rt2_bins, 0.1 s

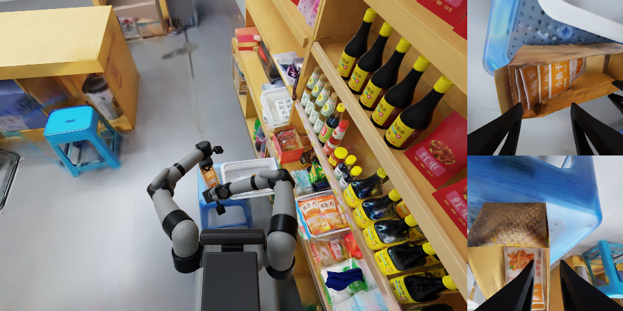R 386 128 73, 43 22 -87, -46 89 0, 24. L 513 160 150, -7 -4 -100, -89 -46 8, 49. Camera -197 -15 1306, 56 2 -83, 0 -100 -2

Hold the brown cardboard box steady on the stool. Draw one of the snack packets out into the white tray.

0 128 128 127 129 128 127 186 128 128 127 128 128 128 113
